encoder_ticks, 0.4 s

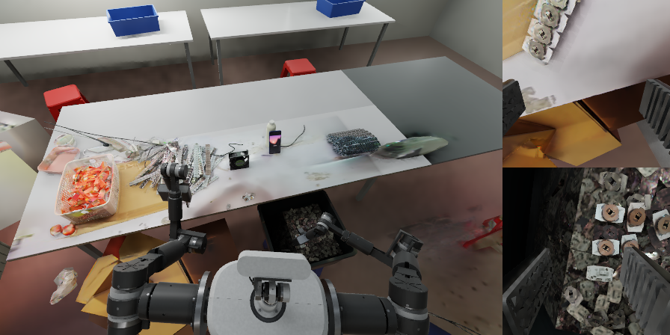R joints -51 59 23 -96 41 73 30, 443 -235 -181, 22 14 -96, 48 -88 -2, 45. L joints -125 -99 95 -109 7 146 -3, 485 429 86, -2 -1 -100, -1 -100 1, 80. Camera -119 50 1163, 63 2 -78, 5 -100 2
1472,2719,2307,954,2518,2880,2386,45,627,918,3125,806,2131,3704,2013,80

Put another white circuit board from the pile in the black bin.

1541,2723,2315,948,2625,2855,2213,46,627,918,3125,806,2131,3704,2013,80
